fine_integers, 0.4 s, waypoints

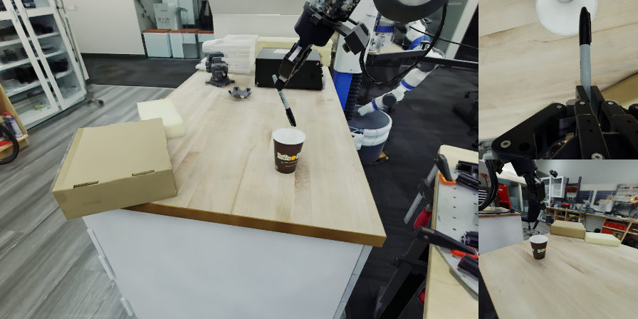R 526 99 249, 44 5 -89, -13 99 -1, 10. Camera 264 640 439, 48 -67 -56, -82 -57 -1
52552,9857,24901,-1828,26720,255,955

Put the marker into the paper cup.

52684,8153,24337,-1557,25806,420,0
